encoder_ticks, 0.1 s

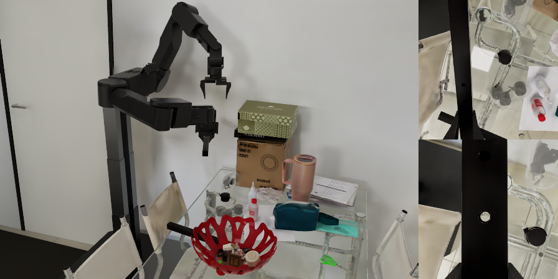R joints -87 30 99 -94 -80 44 51, 375 -26 317, -19 43 -88, 95 31 -5, 25. L joints -28 -174 18 103 -50 36 42, 373 110 492, 1 -1 -100, 95 31 0, 99. Camera 975 -1678 961, -31 89 -34, 94 33 0
1062,2389,3171,982,1132,2548,2623,25,1724,70,2257,3215,1476,2456,2520,99

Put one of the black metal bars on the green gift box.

962,2351,3156,1034,1019,2575,2680,0,1724,70,2257,3215,1476,2456,2520,99
